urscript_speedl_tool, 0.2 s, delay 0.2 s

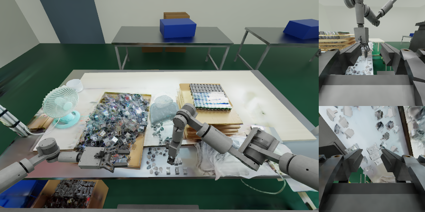R 89 782 354, 1 100 1, 46 -1 89, 43. L -151 641 288, 100 1 -2, -2 0 -100, 46. Base. Camera 851, 1 71 71, 100 -1 0

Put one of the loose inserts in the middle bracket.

speedl(in_tool([0.000, 0.053, 0.003, 0.00, 0.00, 0.42]), a=5) # right
rq_move(125) # right
speedl(in_tool([0.000, 0.000, 0.000, 0.00, 0.00, 0.00]), a=5) # left
rq_move(94) # left
set_base([0.000, 0.000, 0.00])
